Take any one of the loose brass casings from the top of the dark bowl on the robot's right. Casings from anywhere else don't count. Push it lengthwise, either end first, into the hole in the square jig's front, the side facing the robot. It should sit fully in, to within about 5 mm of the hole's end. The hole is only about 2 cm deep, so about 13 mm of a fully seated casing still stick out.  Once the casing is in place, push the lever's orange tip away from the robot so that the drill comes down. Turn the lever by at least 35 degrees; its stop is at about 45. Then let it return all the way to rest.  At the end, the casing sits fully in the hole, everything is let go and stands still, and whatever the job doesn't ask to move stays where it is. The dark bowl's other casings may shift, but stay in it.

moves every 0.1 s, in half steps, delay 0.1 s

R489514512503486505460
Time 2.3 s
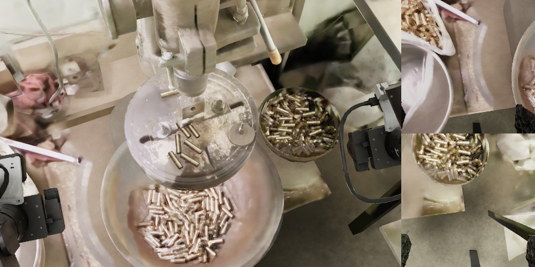C565 R575689334493590543598498522094 L425685303488588547598502520094

R479530522509472508460
R469540533512458513460
R462532539519450516469
R456520546524446521479
R450518547526444523494
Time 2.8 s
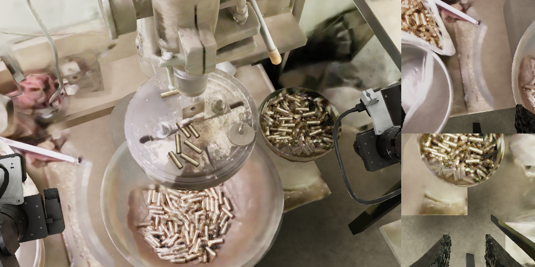C565 R573699337484590540593500537028 L425685303488588547598502520094

R448518547528442524500
R446516546528442524500
R446516546528440524500
R446518548528440524500
R446526548526440522500
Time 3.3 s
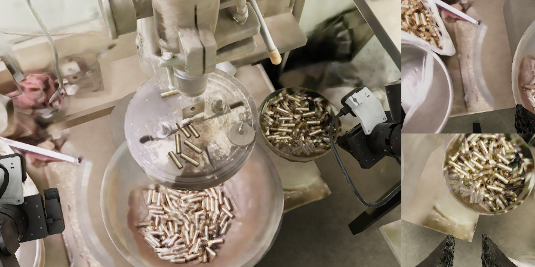C565 R567707345462584540578505563025 L425685303488588547598502520094

R446532546524440521500
R446530544524440521500
R449528543524440523500
R449530539524440523500
R452532537524440523500
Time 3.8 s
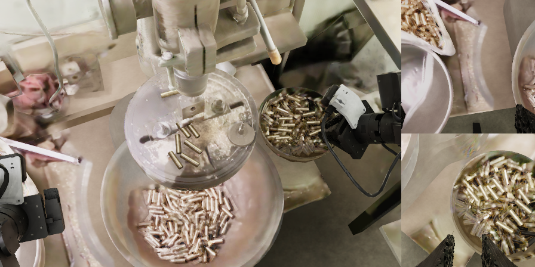C565 R560716353443576531553506584025 L425685303488588547598502520094

R453538533522440525500
R453540533522440525500
R459540531522448523500
R464530528524458523500
R471520525522466521500
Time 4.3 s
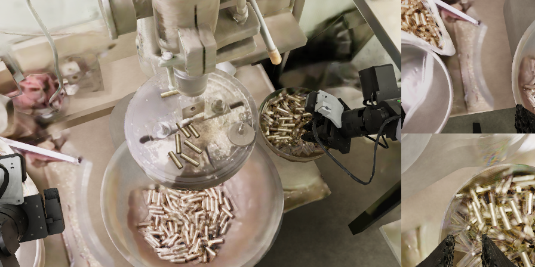C565 R554730358430570514525505597025 L425685303488588547598502520094

R475514522518472520500
R483516515513480515500
R487510512511486514500
R490502510510490512500
R491506504506492511500
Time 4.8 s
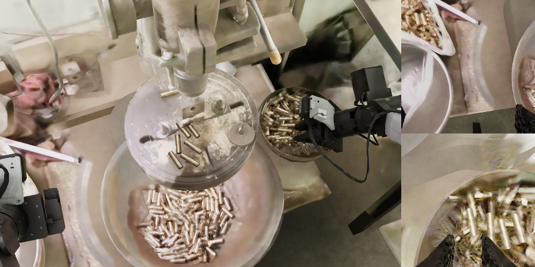C565 R551736361425565511513498599025 L425685303488588547598502520094

R494514499500494510500
R495520495498494510500
R495522493496494509500
R496520491496494509500
R495514493496496509500
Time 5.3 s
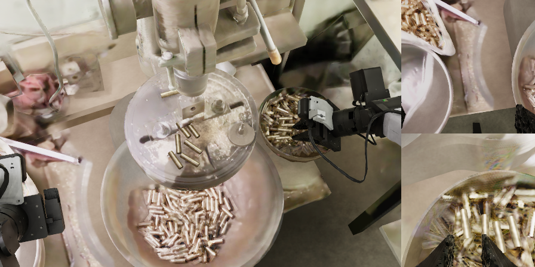C565 R551738363424564511511496599025 L425685303488588547598502520094

R496508491496496509500
R496504491496496509500
R496504491496496509500
R496506491496496509500
R496506489495496507500
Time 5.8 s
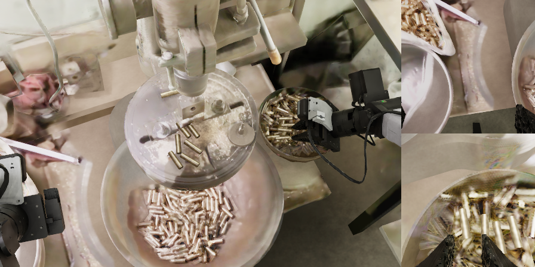C565 R551739363424564511511495599025 L425685303488588547598502520094

R498504491495496507500
R497502493
R499500496
R499500496
hold
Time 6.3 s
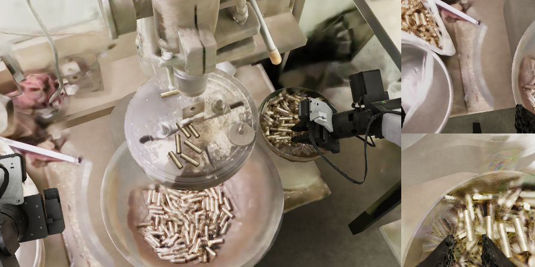C565 R550740362421561509509497600025 L425685303488588547598502520094

hold
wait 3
R502508502496502497492
R505516507496502497492
R503522507495502497500
R503522507495502497500
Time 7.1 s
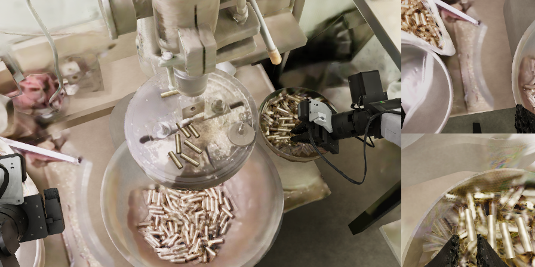C565 R550742362421561508509499600017 L425685303488588547598502520094

R496514507
R492506509500500498500
R486504509500498498500
R486502509
R486502511502498498500
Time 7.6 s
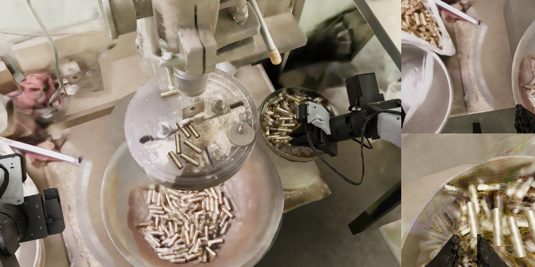C565 R550745362421561506509502600017 L425685303488588547598502520094

R482502511503496496500
R482502509
R486502509
R490500508
R492498509
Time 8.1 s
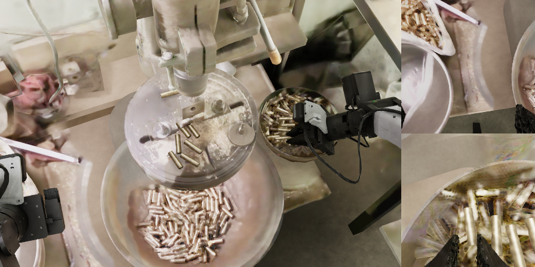C565 R549745362421561504507502600017 L425685303488588547598502520094

R492500509
R492500509
R494500509
R496500507
R501498504
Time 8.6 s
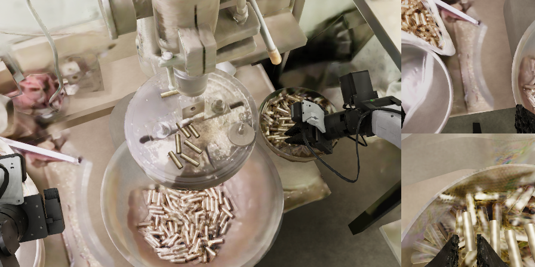C565 R548745363421561504506501600017 L425685303488588547598502520094

R502498502
R504500503
hold
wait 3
R502500500500500500483
R502498500500500500483
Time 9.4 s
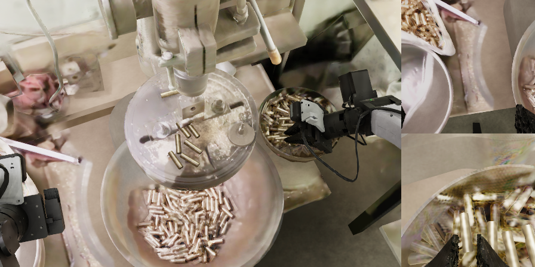C565 R547745363422562505507501600013 L425685303488588547598502520094

R502500500500500500493
R502500500500500500493
R500500500500500500493
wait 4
R494468499
R488436498
R479392492499504504493
R469356482498506508493
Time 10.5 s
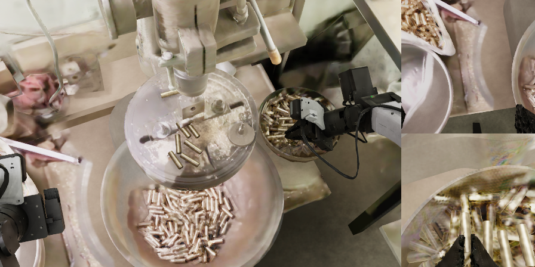C565 R548743364423564505507501600008 L425685303488588547598502520094

R469332463497514518493
R470326453493522523493
R479342441488532530493
R483362433483536533493
R483380431480538537493
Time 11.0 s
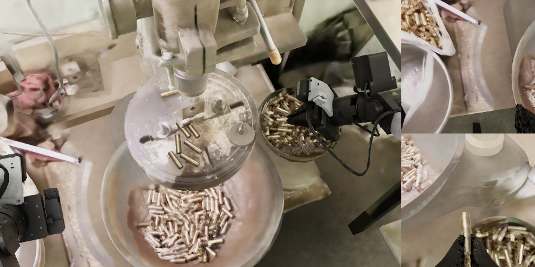C565 R544715358420558515520502598008 L425685303488588547598502520094

R481380443484540540494
R483374452488540540493
R485370454490542541494
R488368457492544541494
R488372457492544541494
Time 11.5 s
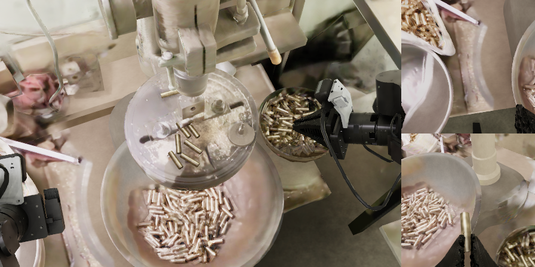C565 R542694345416545529541519589008 L425685303488588547598502520094

R492374460492546541494
R495374462492546539493
R499380465492546539493
R502378470495546538493
R505374473497546538494
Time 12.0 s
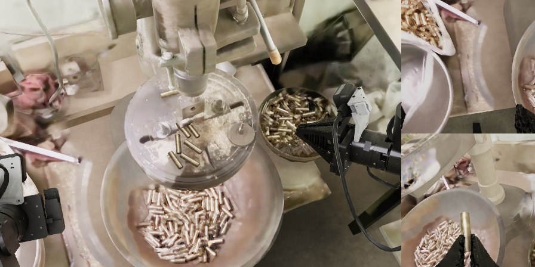C565 R539676334418534546556534576008 L425685303488588547598502520094

R511372474499544536493
R515382474499542535494
R517394477498542532494
R513406478498540530494
R510414480498538530494
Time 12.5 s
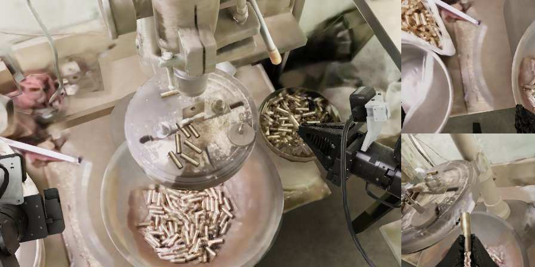C565 R536659327424525560564545562008 L425685303488588547598502520094

R507420483498536528494
R503428486498536528494
R492436488498534528494
R484444487497534528494
R474448487497534528494
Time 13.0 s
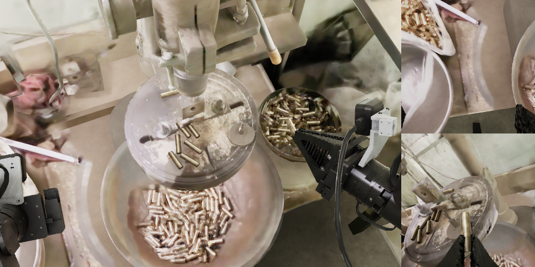C565 R531650320431520570567553552008 L425685303488588547598502520094

R466450485498534528494
R458458486498534530494
R449464488498534530494
R451460490499530535494
R449458492499528536494
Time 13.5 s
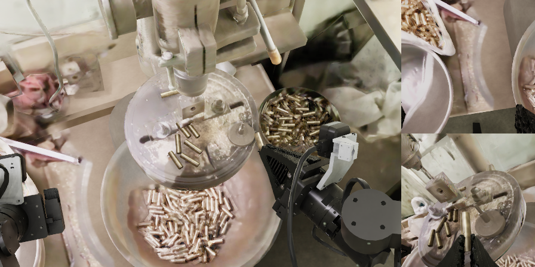C565 R518651314440520577572555542008 L425685303488588547598502520094

R445458491499526538494
R447456491499522536494
R453464503496516532494
R464468515492510529494
R481464515495508527494
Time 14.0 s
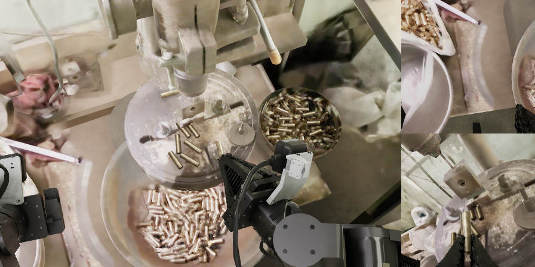C565 R504651312446518582572560534008 L425685303488588547598502520094

R488470520494502521494
R489478524493500517494
R488482528493496515494
R486490518494494511494
R486494511494492509494
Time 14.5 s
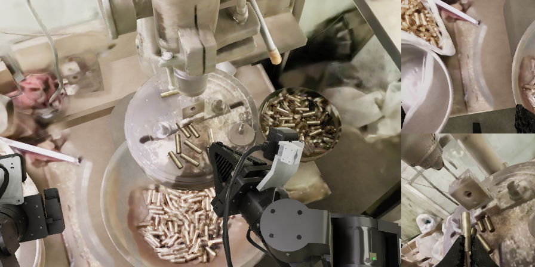C565 R502650316447518583569565530008 L425685303488588547598502520094

R484492509492492509494
R485490513492492509494
R485490513492490509494
R487492514495490507494
R488490508496492507494
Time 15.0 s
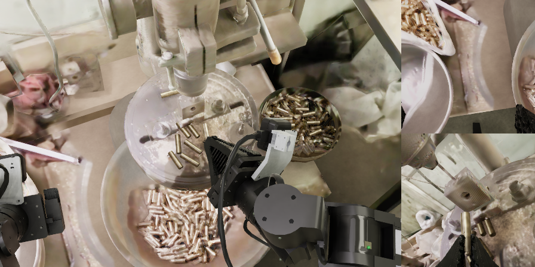C565 R500651318445521581569566530008 L425685303488588547598502520094

R489488502496494509494
R492484498498496510494
R494482499498496510494
R496482501500496512494
R494482501500498512494
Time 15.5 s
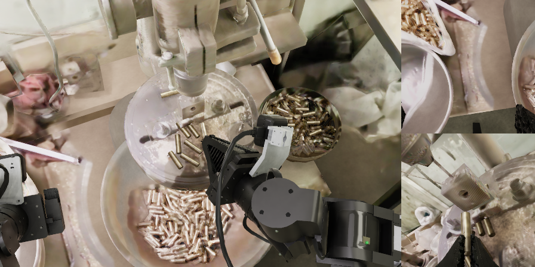C565 R499652319444523579569565530008 L425685303488588547598502520094

R496482501500498510494
R498482502500500510494
R498482502500500510494
R498484502500500508494
R500488502501500506494
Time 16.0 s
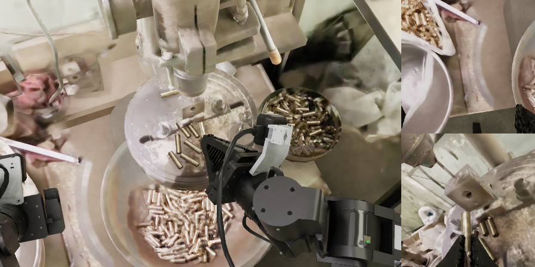C565 R499651319442523578567567530007 L425685303488588547598502520094

R500492500
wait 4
R502500502
R501500504
R500500508498498500494
R500500512
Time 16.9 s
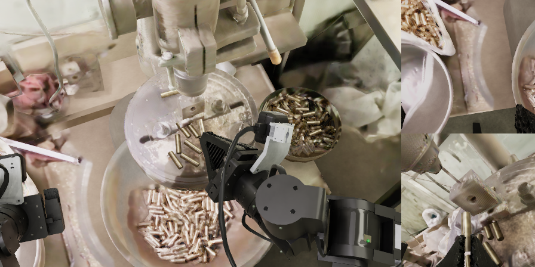C565 R498650319442521579566569530007 L425685303488588547598502520094

R498500512498496500494
R496506509496496497494
R495508507497494495494
R493510507497494495494
R493516507497496493494
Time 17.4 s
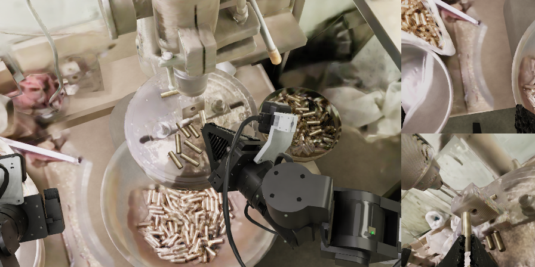C565 R499647322441520578564571530007 L425685303488588547598502520094

R493520507497496493494
R493520505498496491494
R493518505497496493494
R493518503497496493494
R493516503497498493494
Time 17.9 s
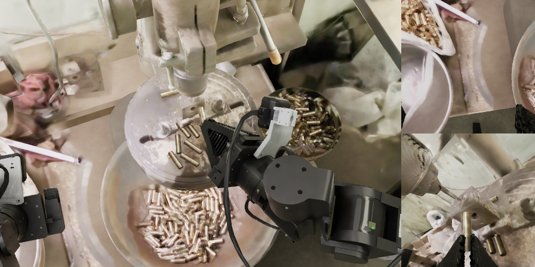C565 R499647323439520577563571531007 L425685303488588547598502520094

R493516503498498491494
R495516503496498491494
R495520503496496491494
R497524504494496489494
R497526504494496487494
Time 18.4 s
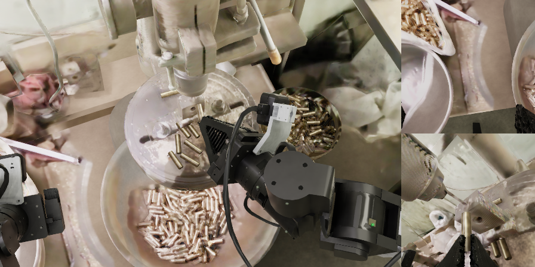C565 R498646324438520576562572531007 L425685303488588547598502520094

R498526502494496487494
R496524501496496489494
R498522502496496491494
R496520501496498491494
R498516502497498493494
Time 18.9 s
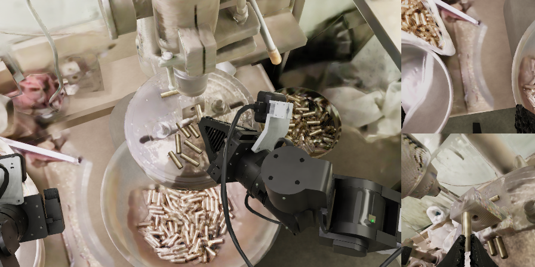C565 R498648324438523575564571531007 L425685303488588547598502520094

R496512501
R498508502
R498506502498498498494
R498508502
R498508502
